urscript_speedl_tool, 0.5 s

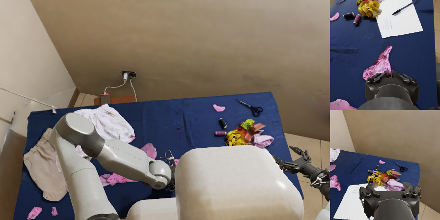R 475 1077 338, -38 58 72, 90 4 44, 89. L 68 1246 270, 40 90 19, 27 8 -96, 9. Camera 1264, -1 90 44, 100 1 0

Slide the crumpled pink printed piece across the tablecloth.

speedl(in_tool([0.000, 0.000, 0.000, 0.00, 0.00, 0.00]), a=5) # right
rq_move(0) # right
speedl(in_tool([-0.005, 0.023, -0.004, 0.04, 0.00, -0.08]), a=5) # left
rq_move(255) # left
